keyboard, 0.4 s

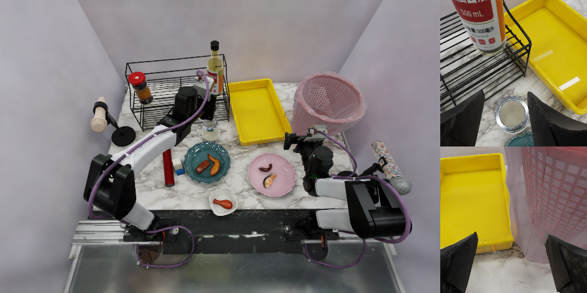R 324 724 473, -4 3 100, 100 1 4, 88. L -46 634 553, 41 33 85, 90 2 -44, 52. Camera 852, 0 87 49, 100 0 0

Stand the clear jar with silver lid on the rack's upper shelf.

L> a12 f42 s24 i1 z36
